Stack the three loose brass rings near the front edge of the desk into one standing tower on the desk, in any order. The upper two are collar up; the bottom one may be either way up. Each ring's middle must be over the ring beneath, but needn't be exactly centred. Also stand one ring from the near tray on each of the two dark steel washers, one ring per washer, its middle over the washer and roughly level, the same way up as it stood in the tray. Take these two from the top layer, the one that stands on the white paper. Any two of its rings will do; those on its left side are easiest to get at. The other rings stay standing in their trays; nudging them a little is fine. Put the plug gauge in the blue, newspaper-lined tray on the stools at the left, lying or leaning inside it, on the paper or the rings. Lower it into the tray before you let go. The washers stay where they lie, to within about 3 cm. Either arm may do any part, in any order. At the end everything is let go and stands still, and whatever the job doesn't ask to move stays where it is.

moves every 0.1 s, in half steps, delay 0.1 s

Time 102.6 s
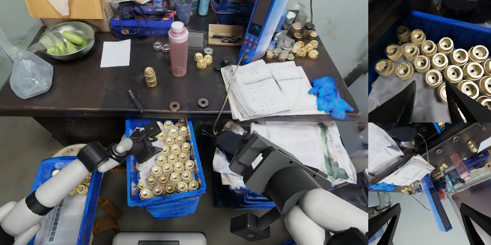C558 R536584289500563577413462532089e570610197 L478669330560570539553502416043e394630249

L519524505498478496500
L521528509498494496500
L509540512
L509546504
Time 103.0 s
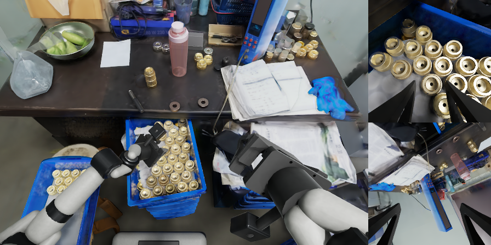C558 R536584289500563577413462532089e570610197 L481675332554570548566501425043e402638245

L507536500
L504530495
L504514495
L501508496
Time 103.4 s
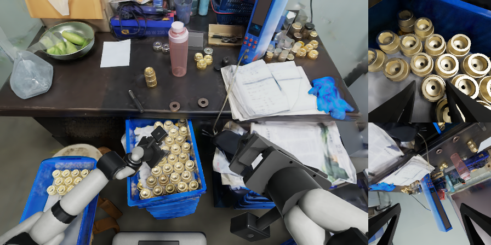C558 R536584289500563577413462532089e570610197 L482680333554569548566501425043e404639245

L502508494
L502508494
L500508493
L500508493
L499508494
L501506496
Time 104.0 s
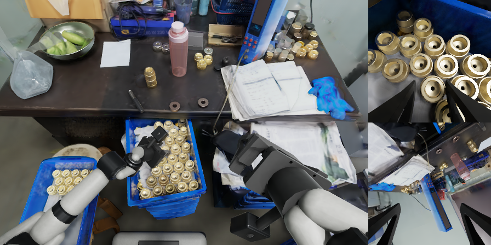C558 R536584289500563577413462532089e570610197 L482680333554569548566501425043e404639245

L500506497
L500504497
L500504497
hold
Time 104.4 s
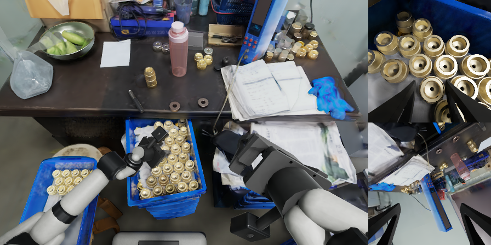C558 R536584289500563577413462532089e570610197 L483680333555569548565500424043e404639245

L500502497500500500475
L498502499500500500475
L496502502500500503484
L496502502500500503485
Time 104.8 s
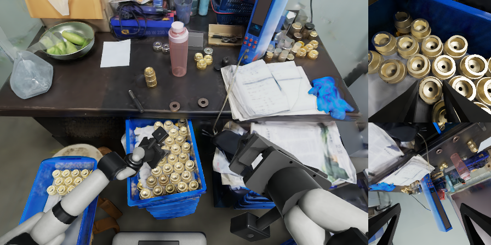C558 R536584289500563577413462532089e570610197 L483680333555569547565500424035e404639245

L496502502499500502485
L496484502
L496466502502500501490
L496446505
L503428510
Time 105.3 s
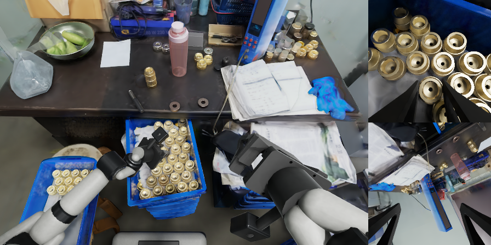C558 R536584289500563577413462532089e570610197 L482680331554571545565499424035e404639246

L521394529505496496490
L533370546507494498490
L560352566512494494490
L574350574513494493490
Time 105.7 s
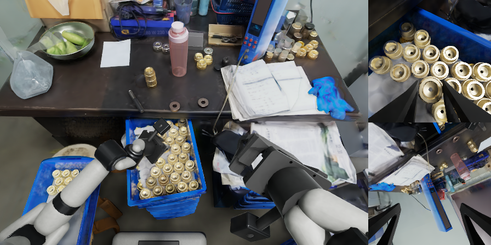C558 R536584289500563577413462532089e570610197 L485666334551573545567499426035e409637252

L581370582509492494490
L584386585505492496490
L590402587506492495490
L592412591509494494490
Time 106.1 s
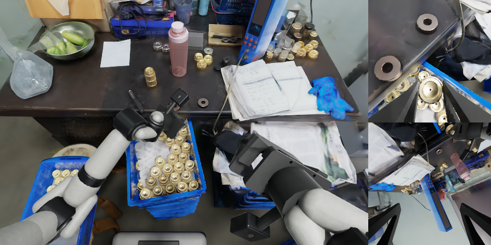C558 R536584289500563577413462532089e570610197 L500649348550572547570498429035e426629266

L570448569508496496490
L551470549508498496490
L528478526508500496490
L511472516507500498490
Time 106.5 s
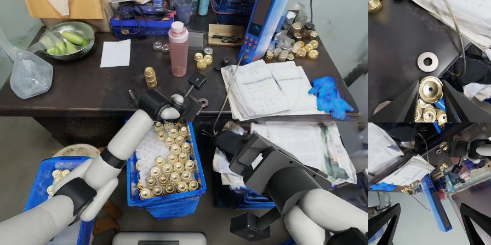C558 R536584289500563577413462532089e570610197 L511646359548572549572499431035e439620273

L506466512508500496490
L507466510506500495490
L507468510506500495490
L506468509506500495490
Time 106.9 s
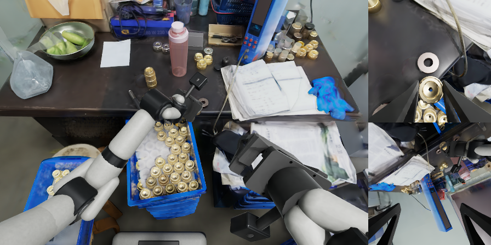C558 R536584289500563577413462532089e570610197 L512646359548572550573499431035e439619273

L507470508505502496490
L505480506
L502492504
hold
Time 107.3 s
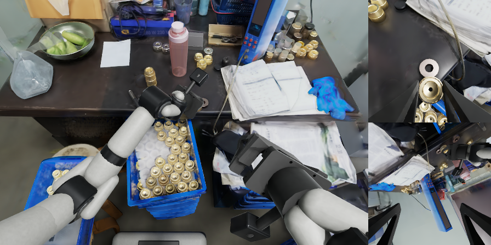C558 R536584289500563577413462532089e570610197 L512642361550570551572500431035e439618274

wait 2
L510502513
L521502526
L528504532
L534502534
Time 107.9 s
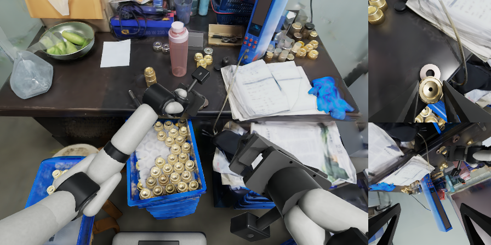C558 R536584289500563577413462532089e570610197 L515643364550570551572499431035e442615275

L525508524
L513510513
L505508504
L500506500
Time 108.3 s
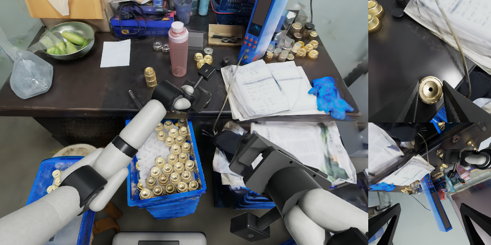C558 R536584289500563577413462532089e570610197 L519644368550569551572499431035e446610277

L497506500
L497506500
L497506500
L498506499
L497506500
L498506499
L498504499
L498504499
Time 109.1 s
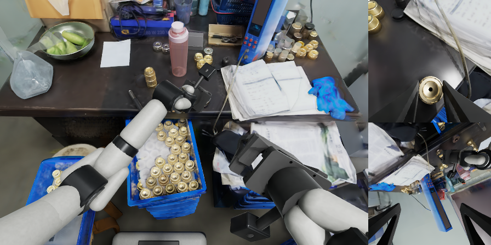C558 R536584289500563577413462532089e570610197 L519644369550569551572500431035e447610277

L497504500
L498504499
L498504499
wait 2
L497502500500498500537
L498502499500498500537
L500500500501500498527
L500496503503500500507
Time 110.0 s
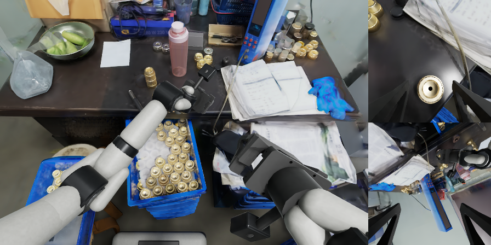C558 R536584289500563577413462532089e570610197 L519645368550570551572499431066e447610277

hold
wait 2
L500480500
L500464500
L488440486500500500500
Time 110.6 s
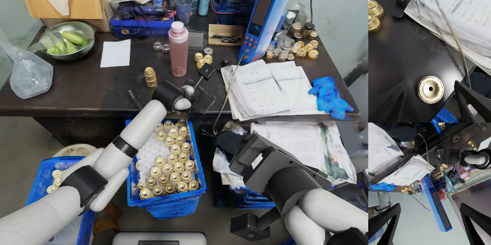C558 R536584289500563577413462532089e570610197 L519643368550569552572500431069e446611277

L474426475497498500500
L449418461499494502500
L431424449496492502500
L412458440496490502500
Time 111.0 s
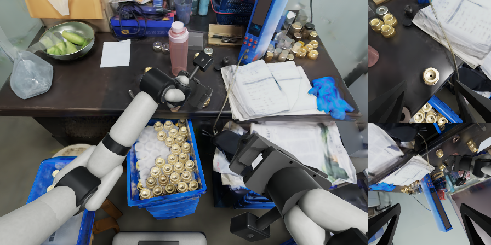C558 R536584289500563577413462532089e570610197 L512627362548570553574500433069e442613277

L400494436495490504500
L401548442490490503500
L403578456492488504500
L418606462491490506500
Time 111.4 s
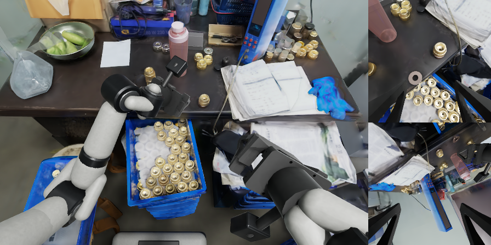C558 R536584289500563577413462532089e570610197 L494626351543571555579500438069e432623271

L432616470492490504500
L446620479495490504500
L456622482495492504500
L467618490494494501500e479540449
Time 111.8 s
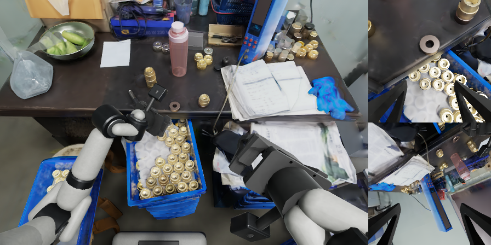C558 R536584289500563577413462532089e570610197 L480648346536575556584500445069e422634261

L475614496494496501500e490534454
L492592494
L501566496
L503530500
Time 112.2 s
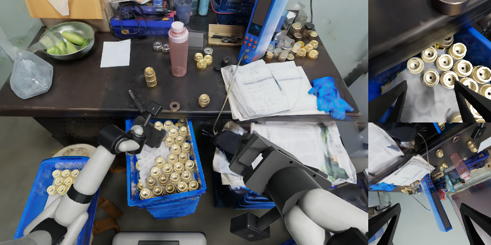C558 R536584289500563577413462532089e570610197 L475668346534576555585500448069e418640253

L504510498
L504504498
L505504496
L502504497
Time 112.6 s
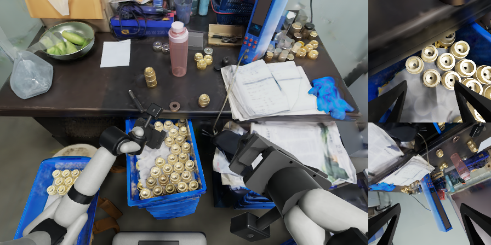C558 R536584289500563577413462532089e570610197 L475670346534576555585500448069e418640253

hold
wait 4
L505486494
L510470487500504500500
L533460460503510500500
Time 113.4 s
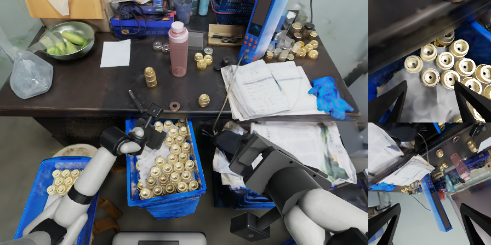C558 R536584289500563577413462532089e570610197 L476669345534577554585500447069e418640253

L556460437503514500500
L565494431498512499500e530526470
L558520444498508499500e534528466
L544528468498506496500
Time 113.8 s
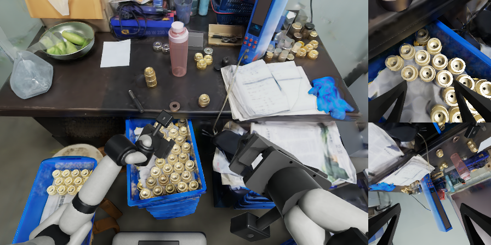C558 R536584289500563577413462532089e570610197 L486666334538577552580501440069e421642250

L526526492
L507512508
L503502502
L502494504
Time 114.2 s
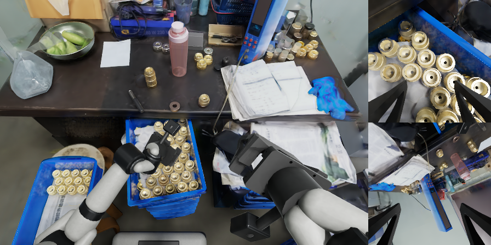C558 R536584289500563577413462532089e570610197 L490671331539577550579500438069e423644247

L503494502
L503494502e511504496
L503494502
L503496500
L502494501
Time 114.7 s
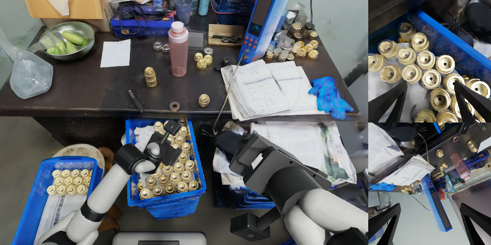C558 R536584289500563577413462532089e570610197 L491671332540576551579500438069e424645246

L500496500
hold
hold
hold
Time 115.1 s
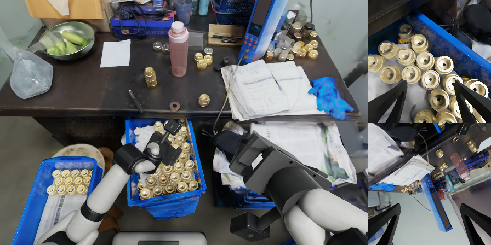C558 R536584289500563577413462532089e570610197 L491670332540576551579499438069e424645247

hold
L493504512502512501475
L489506527500524500475
L474520543502540504487
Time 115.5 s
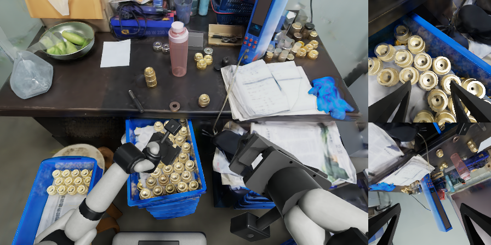C558 R536584289500563577413462532089e570610197 L492670332544576548575498433050e421642249

L470532545501554506500
L464542540501542508500
L469546534501524506500
L485540516500510503500
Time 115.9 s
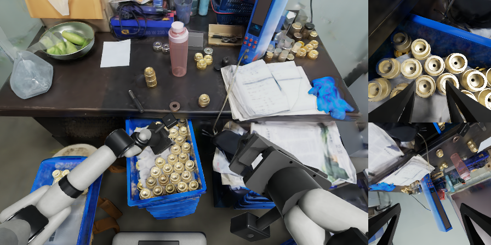C558 R536584289500563577413462532089e570610197 L488676341556576533552499414043e408630259

L491536506
L496520502
L497514498
L495514496
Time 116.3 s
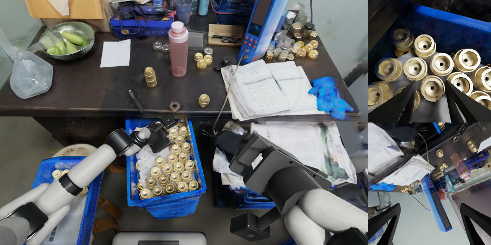C558 R536584289500563577413462532089e570610197 L487679343557576532549500413043e408628261

L495514496
L495514496
L495514496
L494512495
L495510496
L494508498
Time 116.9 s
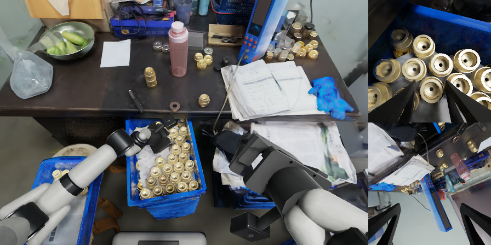C558 R536584289500563577413462532089e570610197 L487680343557576532549500413043e408628261

L494506498
L496506499499500502475
L496506499500500500475
L496502499500500500485
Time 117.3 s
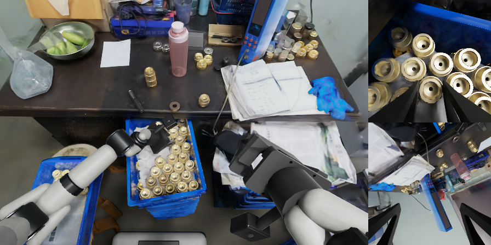C558 R536584289500563577413462532089e570610197 L487680342557576532549500413035e408628261

L496504499499500502485
L496502499499500502485
L497484500
L500464500
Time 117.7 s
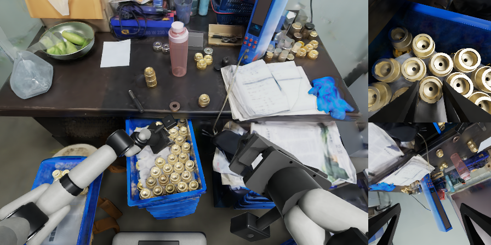C558 R536584289500563577413462532089e570610197 L487680342557576532549500413035e408628261

L503444502
L510428507505500496490
L513390515508498493490
L510362520508496493490
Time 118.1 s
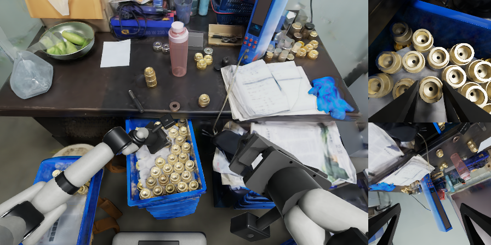C558 R536584289500563577413462532089e570610197 L485675340554579529550498413035e406626262

L498342539511492496490
L495342546510490497490
L503358562508492496490
L518364575509496494490
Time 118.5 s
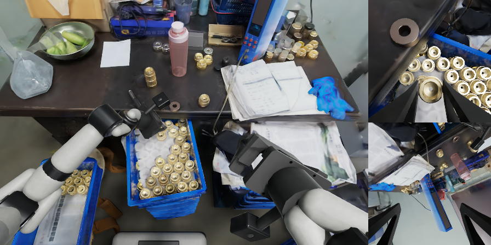C558 R536584289500563577413462532089e570610197 L481652346551579534556499417035e406620267

L527418563506498495490
L533466546506502495490
L530488520504504495490
L521482506504504495490
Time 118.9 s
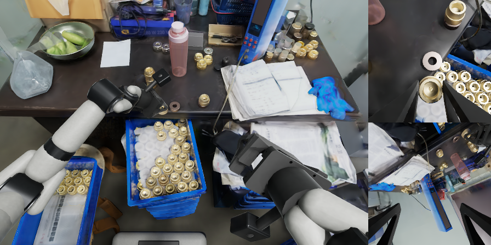C558 R536584289500563577413462532089e570610197 L482643357550579536559499419035e411612273

L521466506506504495490
L521466506506504495490
L521466506506504495490
L521468506506504495490
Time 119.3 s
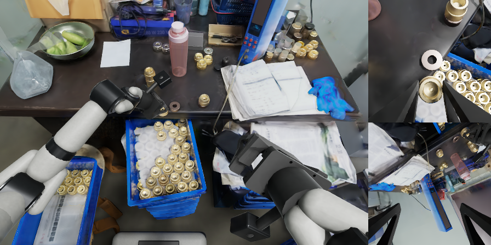C558 R536584289500563577413462532089e570610197 L482644357551579535558499419035e412612274

L516474505505502496490
L509482502
L504490501
L500496500
